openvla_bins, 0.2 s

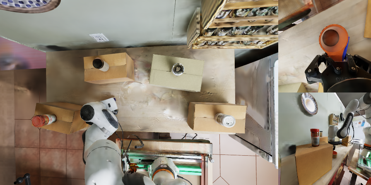R -176 92 1071, 13 1 99, -92 -36 13, 58. Camera 1062, -14 -1 -99

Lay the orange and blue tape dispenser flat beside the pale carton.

143 126 111 128 128 135 50
